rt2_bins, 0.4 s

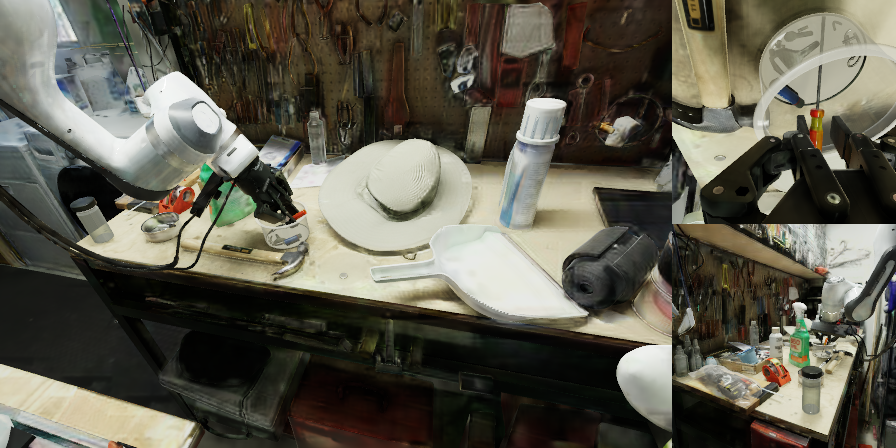R 515 -346 56, 21 -45 -87, 98 13 17, 27. Camera -21 -633 450, 77 27 -57, 28 -96 -8

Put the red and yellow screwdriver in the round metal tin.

0 128 129 128 128 128 128 255
